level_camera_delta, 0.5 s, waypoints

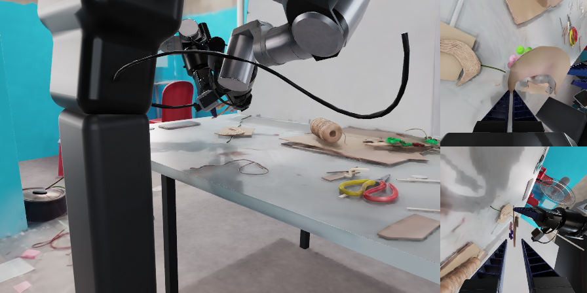R 32 98 1054, -9 42 90, -53 -79 32, 32. L -15 158 1150, 35 84 -42, 10 -48 -87, 9. Camera 248, 0 22 98, 100 0 0

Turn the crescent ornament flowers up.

R500507513500499499499 L500500500500500500491
